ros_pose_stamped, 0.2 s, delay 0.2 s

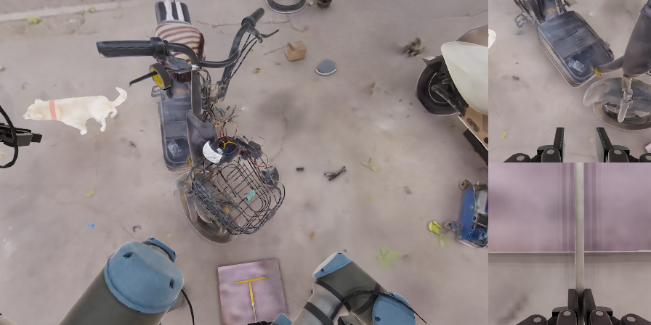R -167 -49 66, 1 0 -100, 16 -99 0, 9. L 394 560 942, 42 -17 -89, -37 -93 0, 32. Camera 77 21 1467, 43 1 -90, 2 -100 0
right_pose: {position: {x: -0.1665, y: -0.0492, z: 0.0662}, orientation: {x: 0.997, y: 0.079, z: 0.007, w: 0.002}}
right_gripper: {position: 0.0086}
left_pose: {position: {x: 0.3941, y: 0.5599, z: 0.9424}, orientation: {x: 0.955, y: -0.183, z: 0.229, w: 0.044}}
left_gripper: {position: 0.0317}

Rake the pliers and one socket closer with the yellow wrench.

right_pose: {position: {x: -0.1695, y: -0.0497, z: 0.0394}, orientation: {x: 0.997, y: 0.078, z: -0.001, w: 0.002}}
right_gripper: {position: 0.0000}
left_pose: {position: {x: 0.3941, y: 0.5597, z: 0.9422}, orientation: {x: 0.955, y: -0.184, z: 0.228, w: 0.044}}
left_gripper: {position: 0.0314}
